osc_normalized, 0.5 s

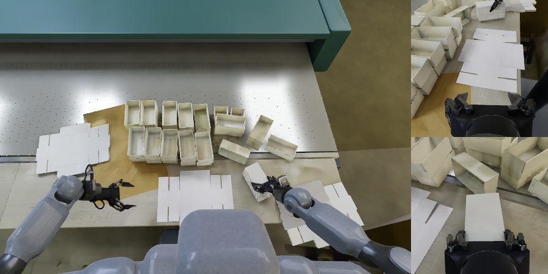R 411 -282 58, 53 29 -80, 41 -91 -6, 68. L 321 289 136, 13 -66 -74, -98 -20 1, 88. Camera 21 2 1242, 47 -3 -88, -2 -100 2

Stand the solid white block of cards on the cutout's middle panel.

[-0.003, -0.001, 0.003, 0.000, 0.000, 0.000, 0.36, 0.000, 0.000, 0.000, 0.000, 0.000, 0.000, -1.00]
